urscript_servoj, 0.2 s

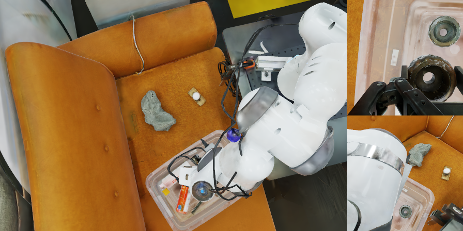R joints 38 61 -5 -118 -3 162 10, 369 197 132, -18 -24 -95, -44 89 -14, 61. Camera 516 240 1499, -5 -20 -98, -97 24 0
servoj([0.6557, 1.0664, -0.0941, -2.0534, -0.0513, 2.8256, 0.1818])
rq_move(77)

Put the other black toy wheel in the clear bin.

servoj([0.6511, 1.1889, -0.0767, -1.9341, -0.0495, 2.8308, 0.1736])
rq_move(194)
